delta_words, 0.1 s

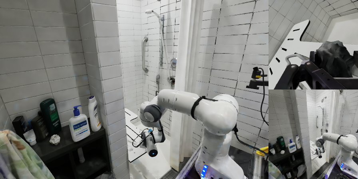R 80 888 1092, -9 27 96, 68 72 -14, 71. Camera 639, -2 34 94, 100 4 0

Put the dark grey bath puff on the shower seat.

R left 2 down 15 away 5 tipaway 1 cw 1 close 38
